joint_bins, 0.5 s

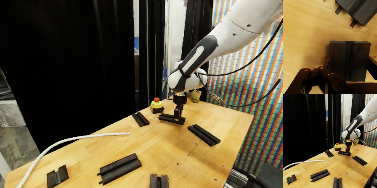R joints -2 24 -7 -117 5 140 -41, 586 -96 31, -1 1 -100, -46 89 1, 64. Camera 180 429 440, 78 -51 -35, -56 -83 -4

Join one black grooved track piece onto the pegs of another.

132 128 114 125 136 129 183 73
